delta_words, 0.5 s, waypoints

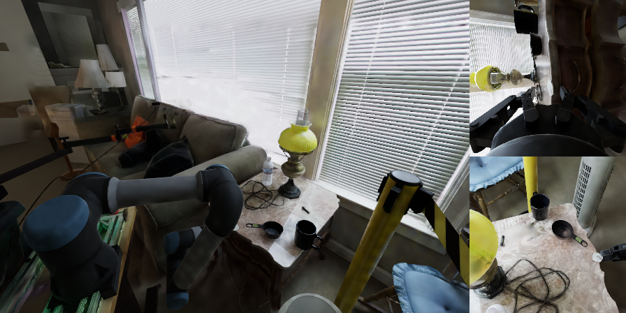R -24 716 657, 82 26 51, -22 97 -14, 56. Camera 732, 0 45 89, 100 0 0

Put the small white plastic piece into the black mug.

R left 1 down 2 tipaway 0 close 40
